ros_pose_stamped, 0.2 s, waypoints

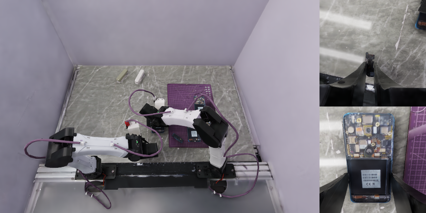R 271 -10 31, 56 -4 -83, -1 -100 4, 71. L 120 109 94, 67 15 -72, 21 -98 -1, 14. Camera -181 10 954, 52 -3 -85, -1 -100 3
right_pose: {position: {x: 0.2713, y: -0.0102, z: 0.0313}, orientation: {x: 0.956, y: 0.000, z: 0.292, w: 0.021}}
right_gripper: {position: 0.0714}
left_pose: {position: {x: 0.1197, y: 0.1095, z: 0.0942}, orientation: {x: -0.923, y: -0.096, z: -0.370, w: 0.045}}
left_gripper: {position: 0.0141}

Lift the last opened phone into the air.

right_pose: {position: {x: 0.2745, y: -0.0049, z: 0.0382}, orientation: {x: 0.954, y: -0.002, z: 0.299, w: 0.009}}
right_gripper: {position: 0.0305}
left_pose: {position: {x: 0.1197, y: 0.1094, z: 0.0943}, orientation: {x: -0.923, y: -0.096, z: -0.370, w: 0.045}}
left_gripper: {position: 0.0000}
